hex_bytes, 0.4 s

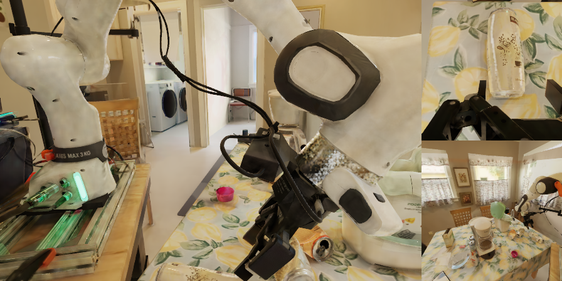R 43 274 312, -55 82 17, 29 -1 96, 71. Camera 383, -1 27 96, 100 4 0

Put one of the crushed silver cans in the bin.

7527E49A77F27F681D1B3
